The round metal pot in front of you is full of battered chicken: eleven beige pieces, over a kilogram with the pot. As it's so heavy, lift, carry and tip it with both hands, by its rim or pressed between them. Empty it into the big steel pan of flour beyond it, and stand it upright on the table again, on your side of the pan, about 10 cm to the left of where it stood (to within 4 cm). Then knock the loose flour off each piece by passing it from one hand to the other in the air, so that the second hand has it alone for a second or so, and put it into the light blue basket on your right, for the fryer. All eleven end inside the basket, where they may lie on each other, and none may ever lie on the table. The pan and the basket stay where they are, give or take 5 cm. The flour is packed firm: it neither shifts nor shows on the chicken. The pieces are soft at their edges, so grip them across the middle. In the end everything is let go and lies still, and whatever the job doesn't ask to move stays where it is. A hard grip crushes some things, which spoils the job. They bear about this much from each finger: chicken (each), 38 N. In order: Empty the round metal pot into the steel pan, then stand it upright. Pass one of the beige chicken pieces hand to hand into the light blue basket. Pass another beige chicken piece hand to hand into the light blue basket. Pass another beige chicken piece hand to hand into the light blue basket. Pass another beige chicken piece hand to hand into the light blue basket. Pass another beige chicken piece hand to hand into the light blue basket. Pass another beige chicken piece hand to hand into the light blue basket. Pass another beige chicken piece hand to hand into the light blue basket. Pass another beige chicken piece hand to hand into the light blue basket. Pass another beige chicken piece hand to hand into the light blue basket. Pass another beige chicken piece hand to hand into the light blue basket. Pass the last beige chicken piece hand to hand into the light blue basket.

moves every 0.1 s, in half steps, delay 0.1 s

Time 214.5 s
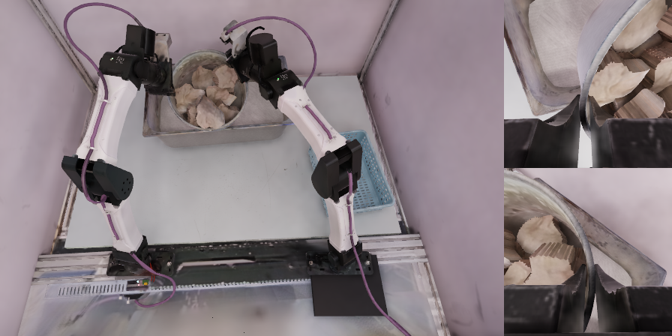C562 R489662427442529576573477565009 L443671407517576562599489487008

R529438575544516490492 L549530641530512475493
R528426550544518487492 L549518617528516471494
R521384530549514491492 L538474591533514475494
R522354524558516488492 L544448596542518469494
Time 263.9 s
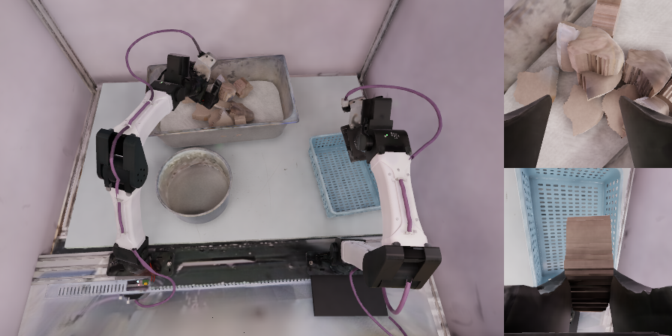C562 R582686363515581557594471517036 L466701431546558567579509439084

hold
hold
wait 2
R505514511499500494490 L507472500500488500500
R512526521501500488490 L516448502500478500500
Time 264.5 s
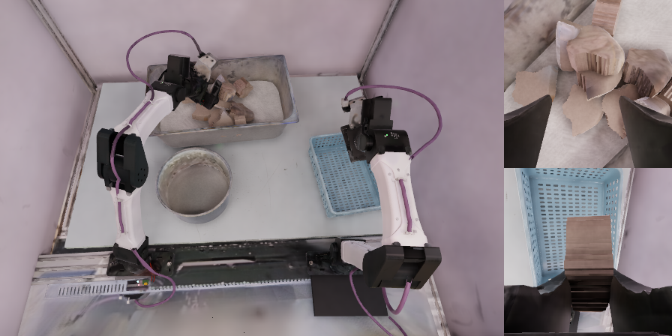C562 R582686363515581557594471517036 L466701431545559567579508439084

R520542537502500480490 L528434505501462498500
R528554547502500474490 L536432509502450497500
R528554557505500469490 L530474507500444497500
R529552563508498469490 L518520506495440496500
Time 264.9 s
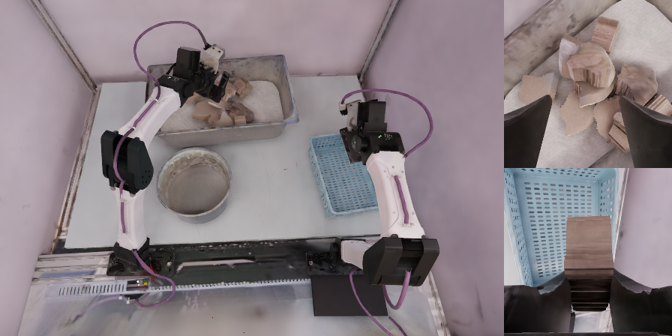C562 R585693366522580556592464516036 L473692432537557573586510449084

R529546565512498467490 L505558506494444498500
R531542567513498465490 L497572510496448499500
R533542568513500465490 L492558511498458499500
R531542567513500465490 L491542513504466498500
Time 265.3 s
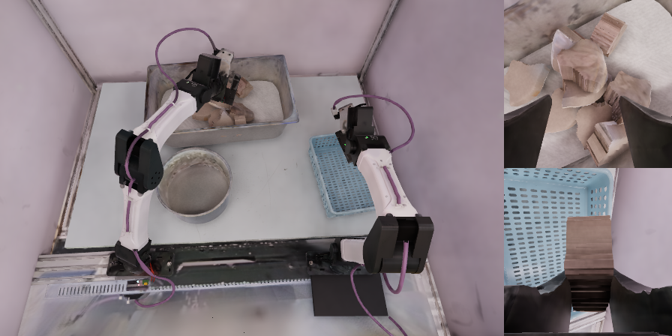C562 R589702373533576557585451517036 L477700431520561577594510468084

R531540567513500465490 L491528526505476496500
R530540564513500465490 L493518537508484496500
R523542554513498472490 L497522552508488496500
R517548544512500477490 L500520564508492496500
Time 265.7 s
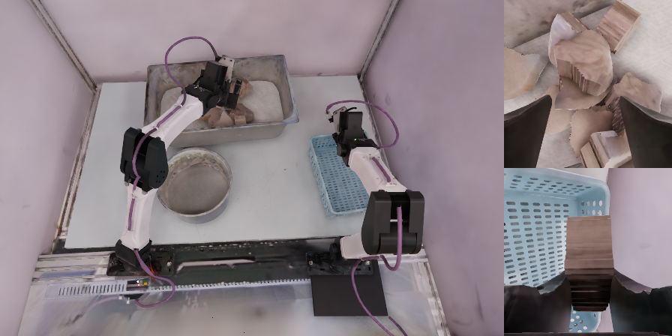C562 R594712380543569558577439517036 L477708433512562577597510476084

R509554531511500485490 L505510572511492495500
R505558524510500490490 L502508573511494495500
R500558517509500494490 L494508560508494496500
R498558516509500494490 L486508547504494498500
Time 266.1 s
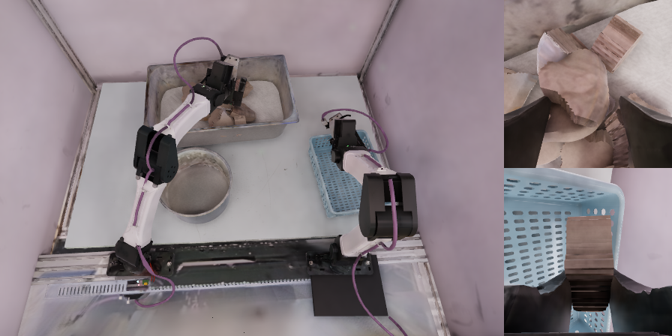C562 R596723383547566559573434516036 L481713441513560579597510477084

R498538516508500496490 L479498529502494497500
R497524515508500496490 L479490519
R495504514508500496490 L479484512
R496496512508500496490 L483482510
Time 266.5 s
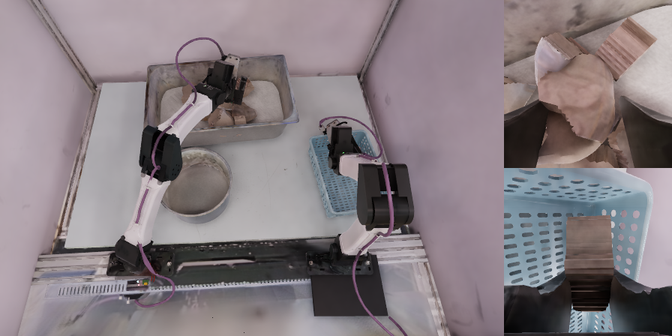C562 R596730383547565560573433516036 L481716445512560579597510478084

R495498506504500498519 L483482510504496498491
R496502502501500498519 L483482510504496498491
R496504499500500497516 L485482511504496498482
R497506498 L489482509504498498482
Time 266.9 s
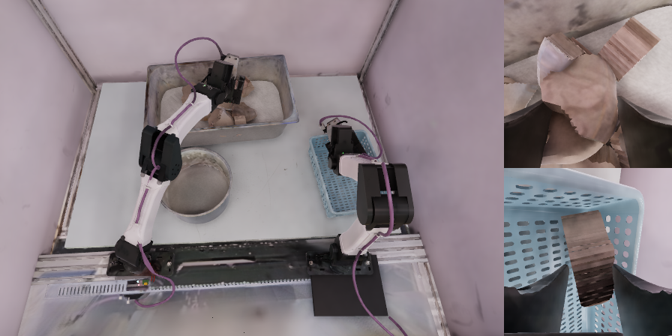C562 R596729385548563562572432513053 L480716445511560579597510478074

R497508498 L496482505504498498482
R498508496 L500486503503500500482
R500506497 L502486501503500500482
R500504497 L502486501503500500491
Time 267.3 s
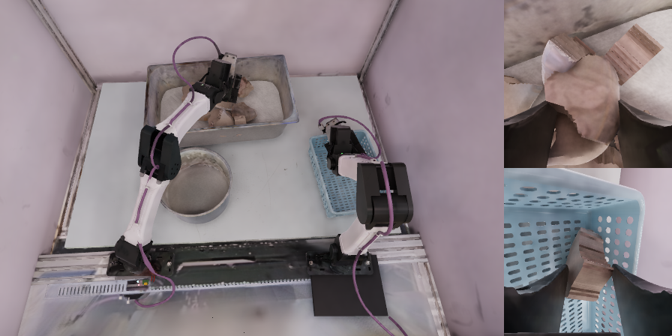C562 R596729385548562562572431513053 L478715446511560579597510479064

L502488501503500500491
R488500496 L501476498501500498491
R479498495 L500462493
R463488483 L499436484
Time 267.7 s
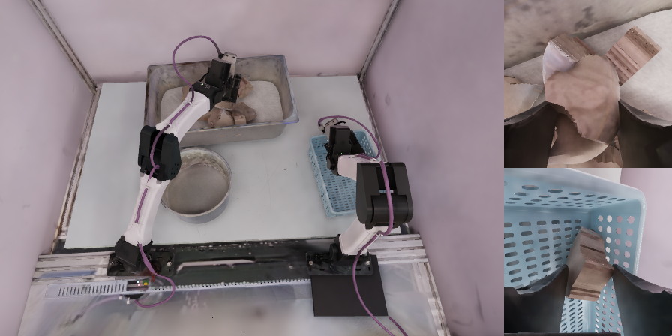C562 R594729385548562562571431514053 L478713446511560579597510479064

R452478471 L499418474
R461478469 L499424474
R471454462499506504500 L503416475505504496490
R483434458499508504500 L509416474507508493490
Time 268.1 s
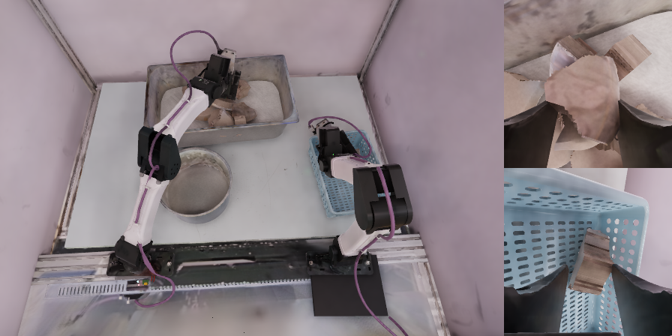C562 R587727383547562563570430516053 L478708444511561579597510479064

R491430461498508503500 L512428477507508493490
R492412474501506506500 L516448477506512492490
R495402489501506506500 L519472477503516492490
R497398493501506506500 L522490479500520493490
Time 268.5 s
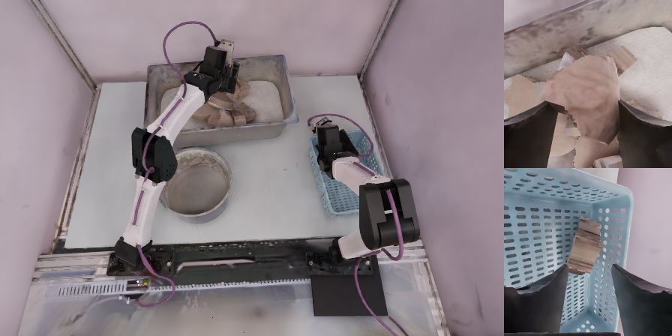C562 R585718380547562563570431516053 L478699443514558580597508478064

R487404501503506517530 L527486483504524491490
R479416502505504528530 L529474487508526489490
R464438509507502542522 L529462487512530487490
R455454512509500553500 L530452489514530483490
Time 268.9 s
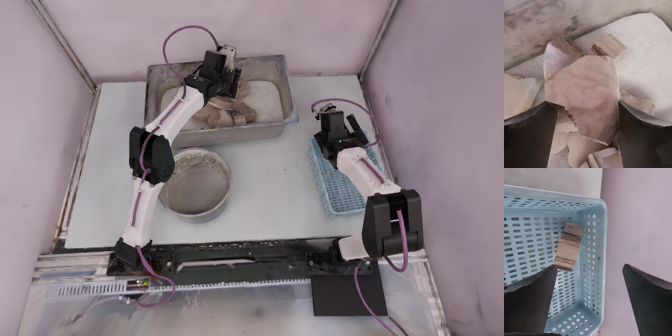C562 R584705382545562564574434512083 L481703439523560577595503469064

R449462515510500561500 L529448491516530482490
R447462519510500564500 L530452492516530482490
R444460523511500567500 L531458491514532483490
R440460526510500569500 L532462486513534485490
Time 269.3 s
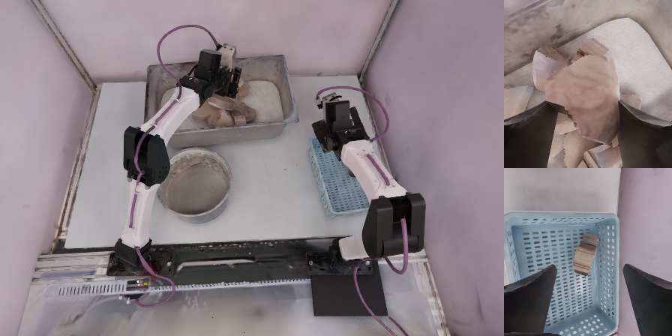C562 R577701386529568567587452510083 L484699438536556575591496459064

R437462526507498569500 L533462485513534485490
R437466526504498570500 L532460483516534484490
R437470526500498569500 L532456483516534484490
R435470525497498569500 L532456483517534483490
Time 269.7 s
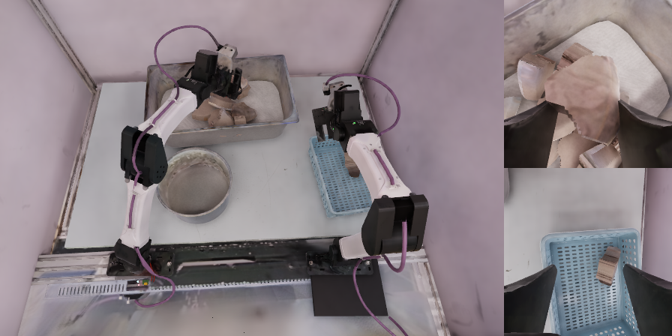C562 R570696390509570571597478509083 L487699437548552570585491449064

R434468526497498569500 L532454483517534483490
R434464526496496571500 L531456481514534483490
R432464525494496570500 L532458479514534483490
R432460525493496571500 L532456479514534483490
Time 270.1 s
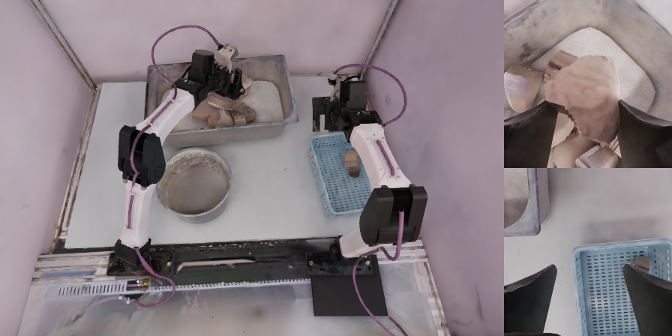C562 R563694395490570570599506509083 L491696435560547565578486439064

R432458525491494570500 L532458479514534483490
R432456523491494570500 L531462478514534483490
R434454524489492571500 L529466477514534483490
R434452524487492569500 L529470477514534483490
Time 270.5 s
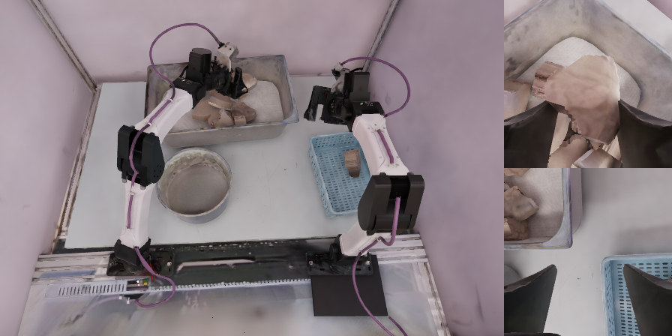C562 R555692400470567568594533509083 L494693434570540559569482429064

R433448528487490569500 L530474475513534485490
R434448526485488568500 L530478475513536485490
R434446526484488567500 L530482475513536485490
R437442529484486567500 L531486478512536484490
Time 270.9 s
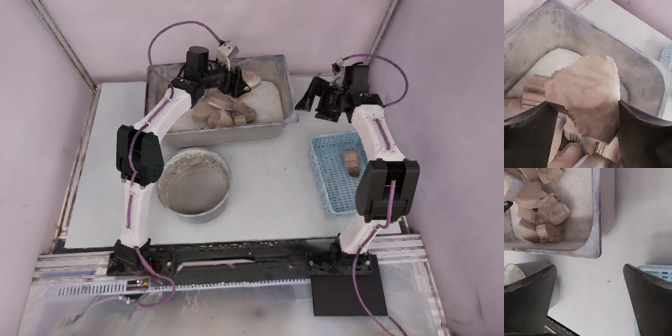C562 R547691405451562561581558506083 L498689432580532551558480421064

R437438529484486567500 L530490479511534485490
R440438528482484566500 L531496481511534485490
R441438527480482565500 L533500482508534486490
R441436527480480562500 L532502483509534484490
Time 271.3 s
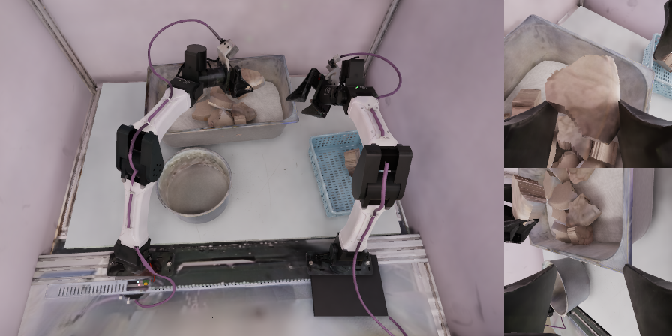C562 R539689411433553553563578501083 L501685429588525541546480414064

R440436526478478561500 L530502482509534484490
R442436522477478560500 L527500483506534485490
R454440509483480547500 L522500486505528489490
R454442502484478543500 L519500487504526488490
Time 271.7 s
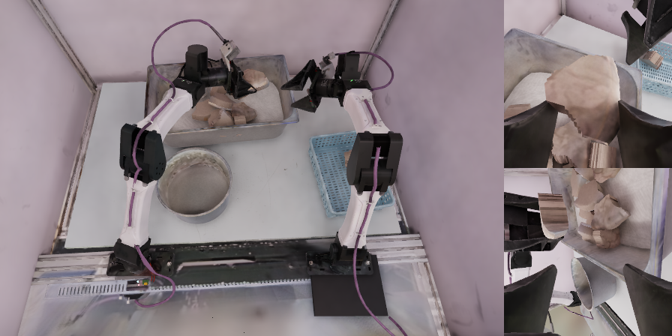C562 R532687417420541544543590494083 L504684427593518531534480408064

R458444500485478538500 L518504486503522490490
R462442505489478536500 L516508484501522491490
R467450501489480532500 L515512489500518493490
R472456495487482528500 L513514489500518493490
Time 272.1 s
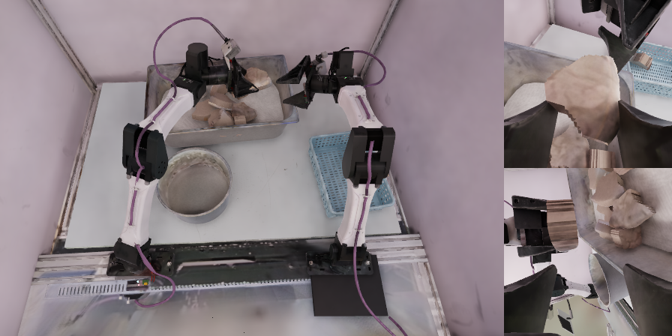C562 R527685420413532537530595489083 L506682426596513524526481405064

R476456495490482525500 L511514491500516493490
R478454496492482524500 L511516491499516494490
R478456496492482524500 L511516491499514494490
R479460495491482523500 L510514493501514496490
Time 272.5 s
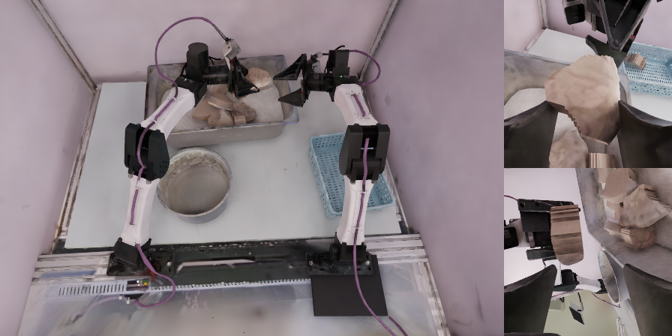C562 R524684422409527532523596484083 L508681425598510519521481404064

R484460491493484520500 L507516493500512497490
R488460489497486515500 L506518495500510497490
R493462485499488512500 L506522495498508499490
R496462485502488511500 L505524496497506498490
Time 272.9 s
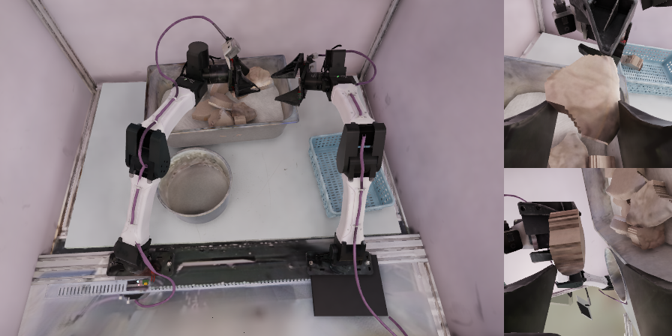C562 R522684423407524529519596481083 L508680425598508516518482403064

R496466485502488511500 L505526496496506499490
R498468486500490510500 L504526498496506499490
R498472489501490508500 L502524497494504501490
R499478492501494506500 L501514498
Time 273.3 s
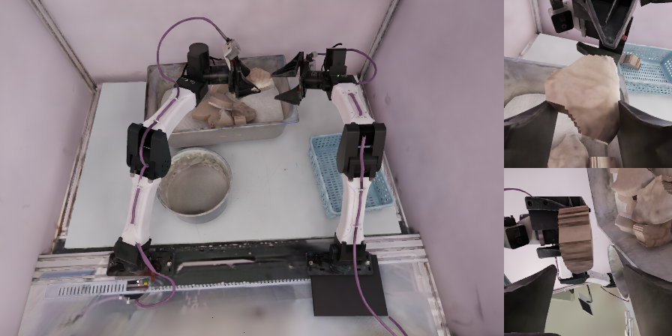C562 R521681422406520526516597482083 L509683425599507514515481403064

R499488494
R501502496
R501504498
R501506498
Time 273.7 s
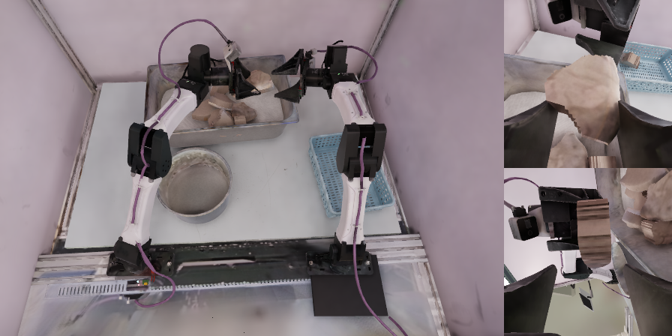C562 R521678421405518524515598483083 L509683425599508513514480403064

R501506498
R501506498
R501506498
R503506500
R502504501
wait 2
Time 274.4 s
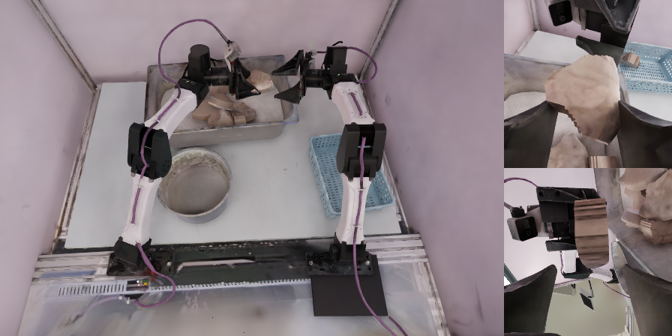C562 R521679421405519524515597482083 L509683425599508513514480403064

R496504502502500501500
R492506504505500504500
R481510509505498506500
R469506512510498507500
R451500517513496507500
R434506519511496505500
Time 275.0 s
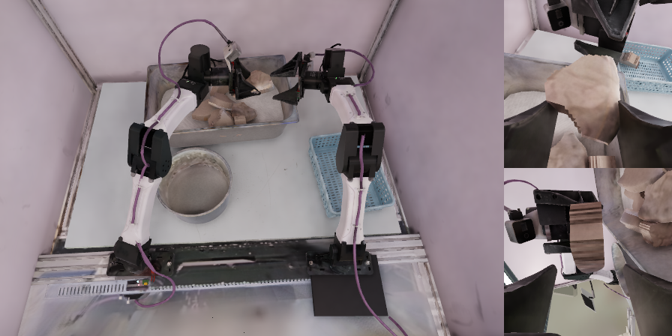C562 R519680422404516524512598483083 L509684425599508513514480403064

R426512523506498505500
R425516529
R439510530
R453498530507506500500
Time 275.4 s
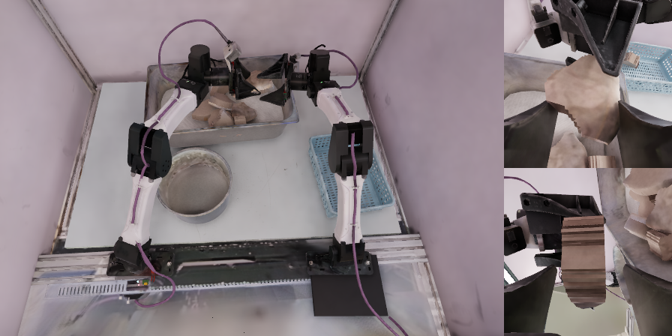C562 R507685422403515520511598482083 L509684425599508513514480403064

R476486527510506500500
R491482523512506501500
R496484519510504500491
R498490516507504500491
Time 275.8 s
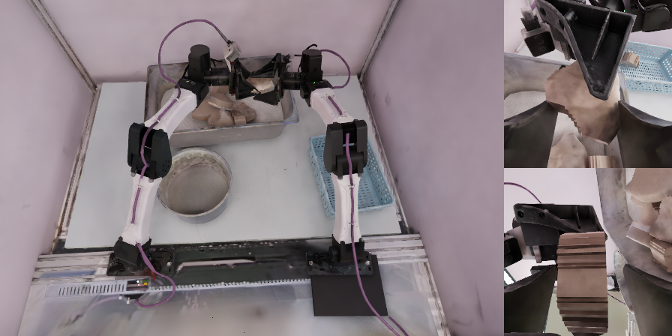C562 R504684424403515522511598483082 L509684425599508513514480403064

R497490515507504500482
R498492513507504500482
R498494513507502500482
R499494509506502499482
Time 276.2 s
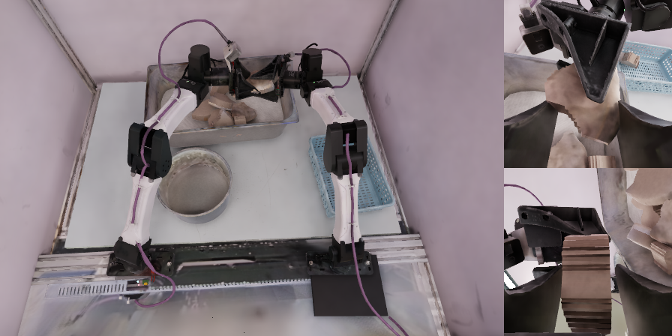C562 R504683425404515523511598484057 L509684425599508513514480403064

R498496506504500501482
R499500502503500500482
R498498499502500501482
R500496497503500500482
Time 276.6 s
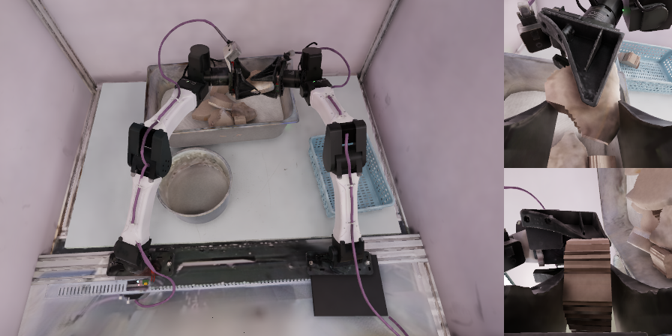C562 R504684426404514524511598485040 L509684425599508514515480403064

R500496497502500501482
R500496497500500500482
R501496498500500500491
R501496498499500502491
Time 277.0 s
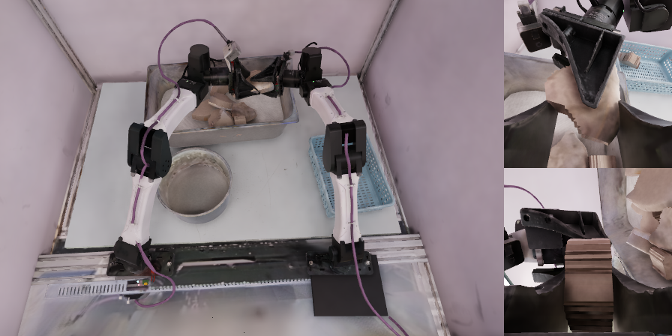C562 R504684426404514524511598487038 L509684425599508514515480403064

R501496498499500502491 L502500497502500501522
R501496498 L502500497502502501522
L502500497502502501518
hold
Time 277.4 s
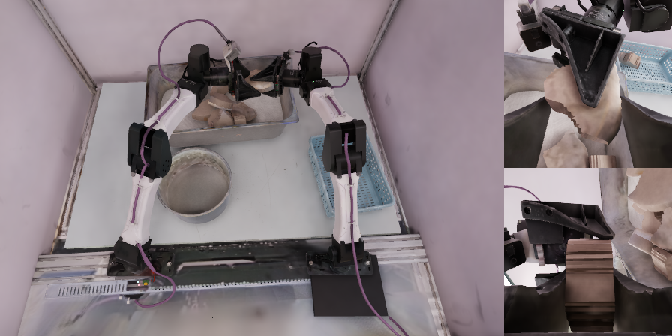C562 R504683426404514524511599486037 L509684425599508514515480403083

R502502497
R502502497
L501498498
R502496497 L491496496
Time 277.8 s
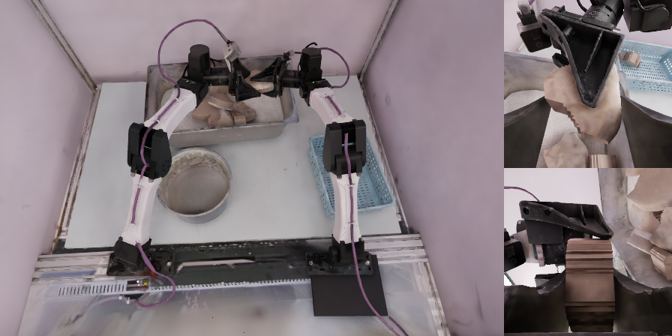C562 R504684426404514524511598485036 L508684425599508514515480403084

R502496497 L481496496
R519494494 L457496491
R534490490501500498490 L434498489
R553484481504500491490 L416504486496498502500
